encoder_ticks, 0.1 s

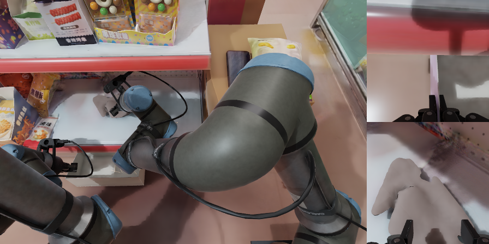R joints -35 -131 -99 -1 80 6, 591 231 226, 51 42 -75, 69 -72 7, 60. L joints -39 -114 -149 -4 78 49, 355 443 88, 21 -11 -97, 2 -99 11, 5. Camera 68 -21 945, 51 0 -86, -2 -100 -1
1652,556,927,2036,2963,2120,60,1607,747,350,2003,2940,2608,5

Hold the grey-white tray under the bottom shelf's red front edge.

1652,556,926,2036,2963,2120,59,1607,747,350,2003,2940,2608,4
